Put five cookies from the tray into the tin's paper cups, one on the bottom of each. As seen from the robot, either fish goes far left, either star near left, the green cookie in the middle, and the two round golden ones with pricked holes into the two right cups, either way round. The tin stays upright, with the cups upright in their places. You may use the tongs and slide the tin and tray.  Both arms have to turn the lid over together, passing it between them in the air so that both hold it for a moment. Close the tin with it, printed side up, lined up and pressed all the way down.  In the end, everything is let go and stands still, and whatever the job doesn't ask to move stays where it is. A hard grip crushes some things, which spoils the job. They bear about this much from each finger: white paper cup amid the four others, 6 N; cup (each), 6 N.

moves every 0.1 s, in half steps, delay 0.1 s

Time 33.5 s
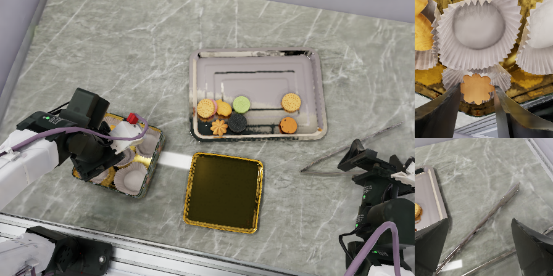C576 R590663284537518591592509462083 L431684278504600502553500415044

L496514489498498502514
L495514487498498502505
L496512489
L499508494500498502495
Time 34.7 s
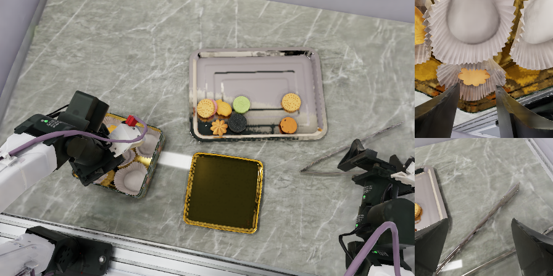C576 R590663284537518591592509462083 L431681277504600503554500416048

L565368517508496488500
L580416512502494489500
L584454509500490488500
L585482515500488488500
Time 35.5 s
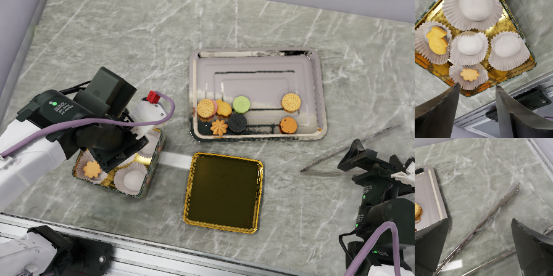C576 R590663284537518591592509462083 L450664282510599510557503418048

L582488540513492483500
L581488544514492481500
L585486548514490481500
L603486552516492480500
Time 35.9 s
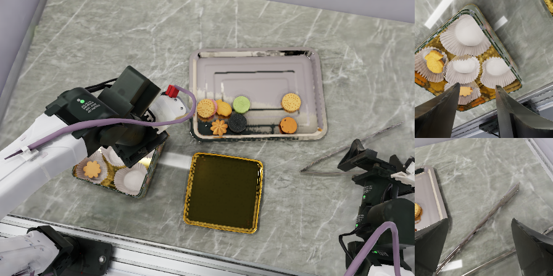C576 R590663284537518591592509462083 L460665286514598513559503420048

L585486544515494483500
L583486544514492481500
L583484546516490480500
L601484555518490480500
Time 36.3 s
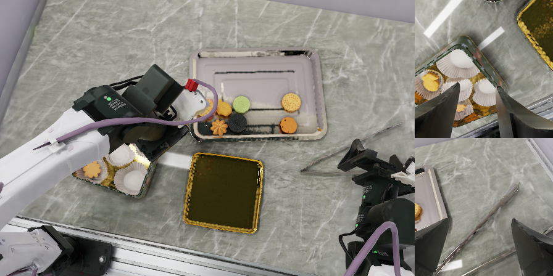C576 R590663284537518591592509462083 L471666289519597517561502421048

L585484546517494482500
L585484548517492482500
L584482550519492482500
L602480556520490479500
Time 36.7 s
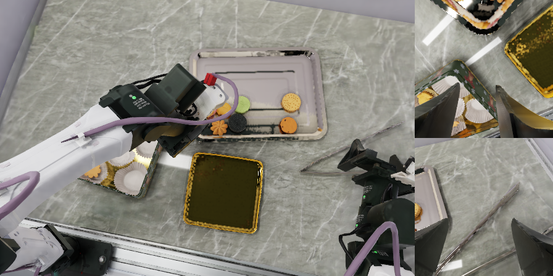C576 R590663284537518591592509462083 L482668293523595521563502422048

L585482548517494482500
L584482548517492482500
L586480551517492482500
L602478556520490479500
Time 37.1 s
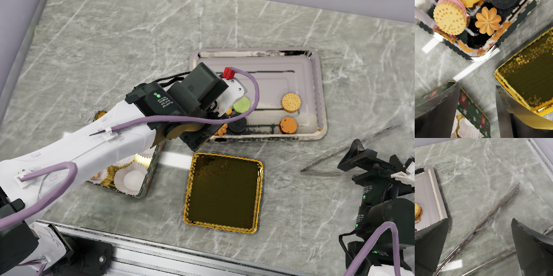C576 R590663284537518591592509462083 L493669297527593525565502424048

L585478548517494482500
L583480546517492482500
L586478550519492482500
L602478556520490479500
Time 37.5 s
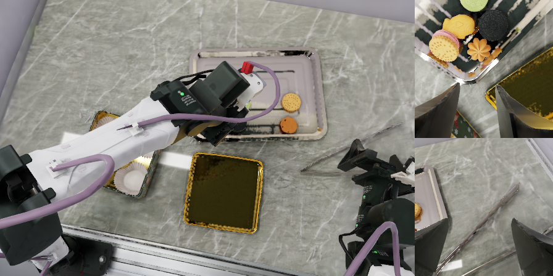C576 R590663284537518591592509462083 L503670301530590530567502426048

L585478546519492482500
L585478544517492482516
L585476548517492482516
L602472558520490479512
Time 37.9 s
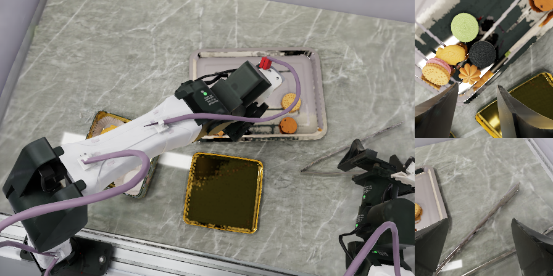C576 R590663284537518591592509462083 L514671305534588535569502428058

L583476546517494482500
L580480543517492482500
L583478544517492482500
L601474555520490477500
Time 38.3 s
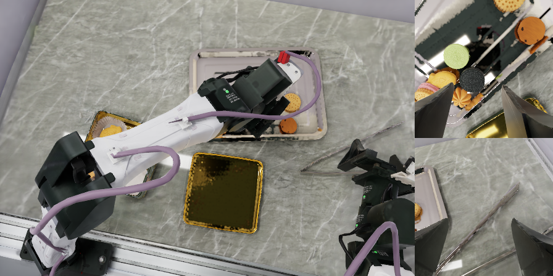C576 R590663284537518591592509462083 L525673309537585539571502429064

L583474544519492482500
L578484541517492482500
L578486541517492482500
L585484548518492480500
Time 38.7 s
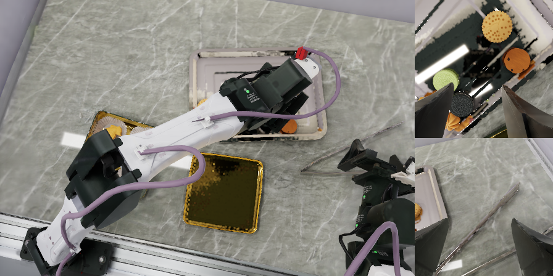C576 R590663284537518591592509462083 L536674313540581544572502431064

L578496543517492482500
L565500536513494485500
L554496532513494485500
L545488531513494485500
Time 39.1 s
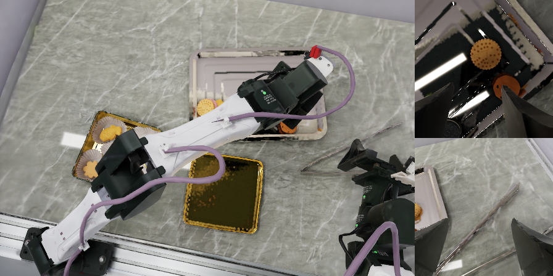C576 R590663284537518591592509462083 L546679317542577547574501433064

L536484527514494487500
L534480526514496487500
L532480524512496487500
L530482524512498487500
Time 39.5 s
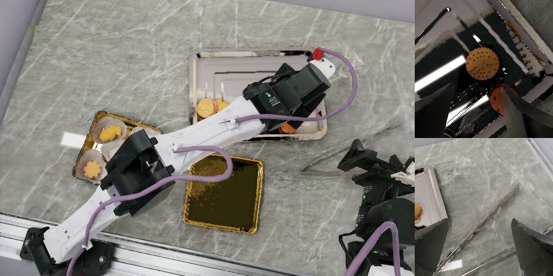C576 R590663284537518591592509462083 L548682318542576549575501434064

L530484524512496487500
L528484525512496487500
L527480523512496487500
L525476521512498487500
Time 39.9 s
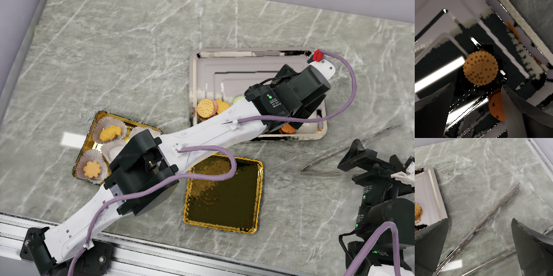C576 R590663284537518591592509462083 L549684318542576549575501434064

L524470519512498487500
L523468520510498488500
L520470518510498490500
L518472517508498490500
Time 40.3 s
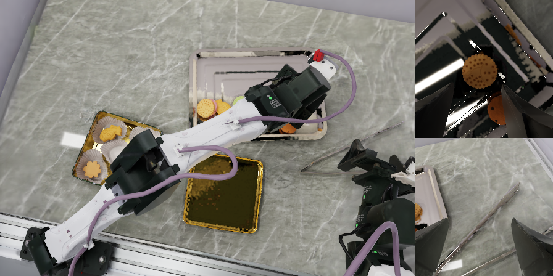C576 R590663284537518591592509462083 L550684319543575550575501434064

L516474517509498492500
L513478514507500492500
L508488509
hold
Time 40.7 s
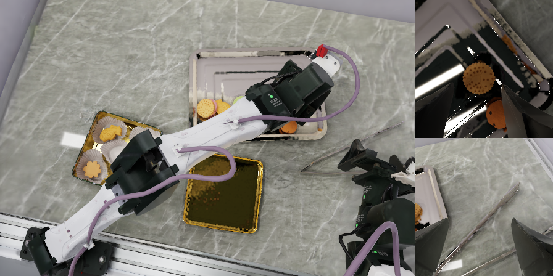C576 R590663284537518591592509462083 L552681321546571553576500435064

hold
L498504498
L496504499
L496504499
L496504499
L496504499
L498504498
L496504499
L496504499
L498520498
L499534496
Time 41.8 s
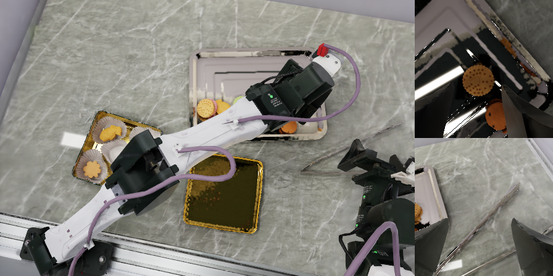C576 R590663284537518591592509462083 L553681321547570554576500435064

L499544496
L500546498
L502542498
L502540500
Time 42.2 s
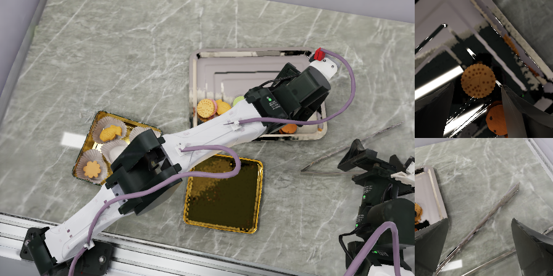C576 R590663284537518591592509462083 L552685321546571553576500435064

L502534498
L502528500
L502522498
L500516498
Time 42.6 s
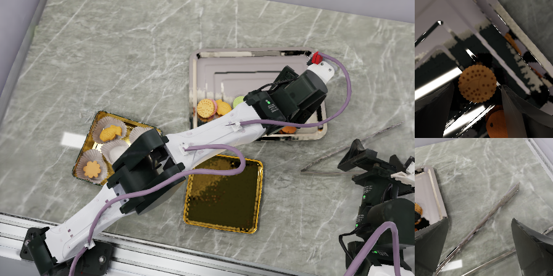C576 R590663284537518591592509462083 L553688321547571553576500435064

L499516496
L499514496
L497514496499500504469
L497512496499500504469
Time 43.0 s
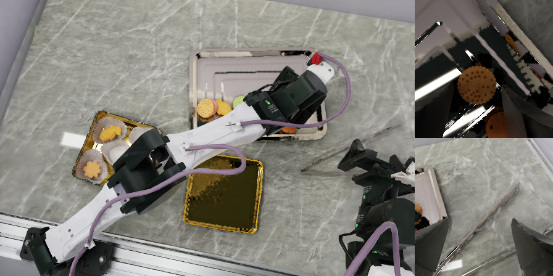C576 R590663284537518591592509462083 L553689321547570554576500435060

L497512496499500504478
L499512494496500503488
L499510496496500503488
L499510496496500503488
L499510494
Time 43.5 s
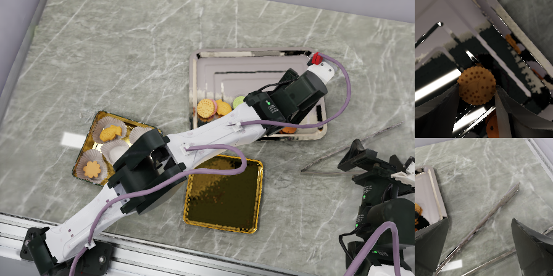C576 R590663284537518591592509462083 L553689321547570554576500435046

L494510493
L492488491
L490468492
L481428490495502505490
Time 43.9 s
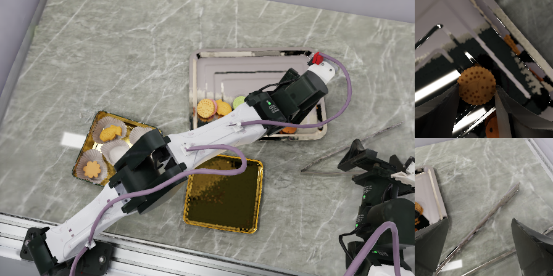C576 R590663284537518591592509462083 L553689321546570554576500435046

L475388489495504505490
L454358483496506503490
L463360491500506498490
L447336491503508493490
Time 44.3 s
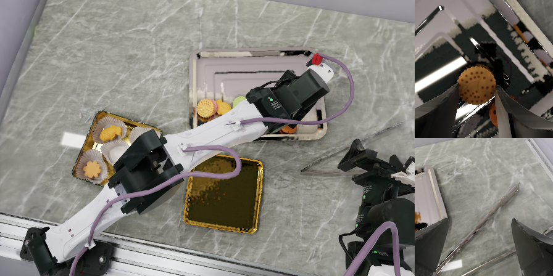C576 R590663284537518591592509462083 L548687318540577549575503434046

L467354499507508486490
L446382495504508491490
L432404496504508491490
L417418493503510493490
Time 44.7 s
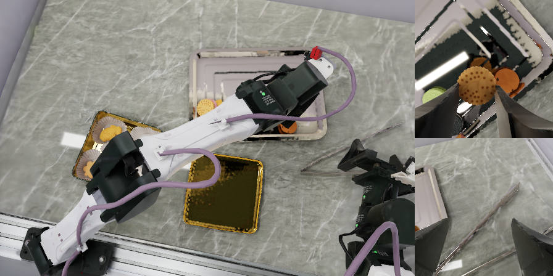C576 R590663284537518591592509462083 L542676314541579546572503431046

L415416493504510491490
L426406499507512486490
L433404500511512483490
L430412496509514484490
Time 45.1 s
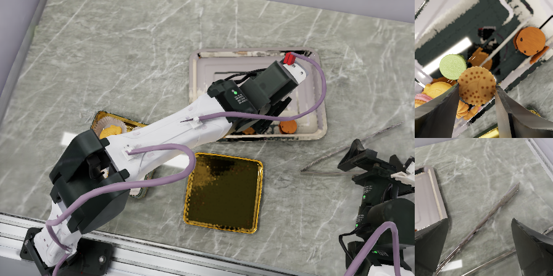C576 R590663284537518591592509462083 L526675310536584540570503429046

L427422495509514486490
L425428495507514486490
L425432495509514486490
L425434491508514488490
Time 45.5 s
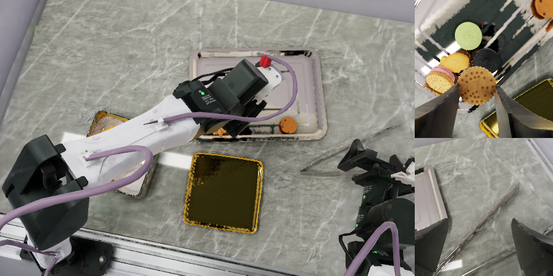C576 R590663284537518591592509462083 L512673306536586536567503425046

L424436489508514488490
L424436489508514488490
L419444486506514491490
L417448483505514493490
